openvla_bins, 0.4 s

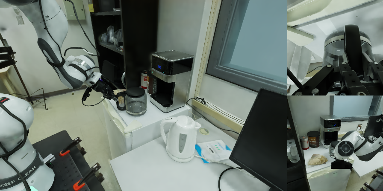R -174 18 892, 68 58 44, -15 -48 86, 28. Camera 576, 0 -87 -50

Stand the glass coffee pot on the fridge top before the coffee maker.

127 128 128 128 128 128 1
